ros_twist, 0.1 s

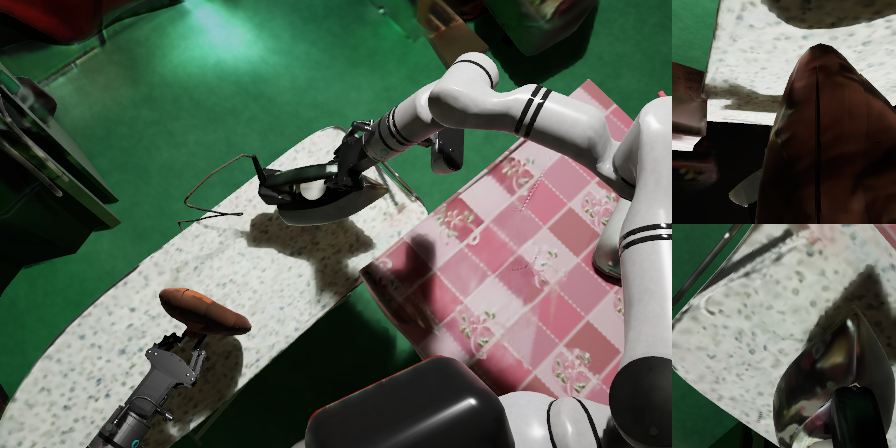R 458 -121 210, 24 42 -87, -88 48 -1, 26. L 306 186 170, 56 -80 -21, 82 58 0, 21. Camera 119 26 1038, 29 -13 -95, -41 -91 0

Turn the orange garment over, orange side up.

right_twist: {linear: {x: 0.000, y: 0.000, z: 0.000}, angular: {x: 0.00, y: 0.00, z: 0.00}}
right_gripper: {position: 0.000}
left_twist: {linear: {x: 0.001, y: 0.004, z: 0.000}, angular: {x: 0.00, y: 0.00, z: 0.00}}
left_gripper: {position: 0.000}
